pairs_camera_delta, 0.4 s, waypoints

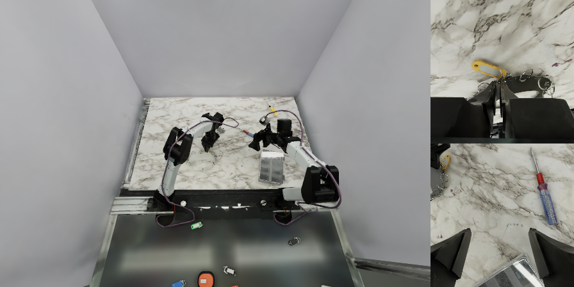R 228 -15 968, -65 -16 74, 70 -49 51, 84. L -49 36 1048, -1 51 86, 82 50 -29, 3. Camera 952, 0 -50 -87

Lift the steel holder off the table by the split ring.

R: position x=+0 y=+0 z=+0 rotation rx=+0.1 ry=+0.0 rz=+0.0 | L: position x=+1 y=-9 z=-19 rotation rx=+0.3 ry=+0.2 rz=-0.1 grip=-3
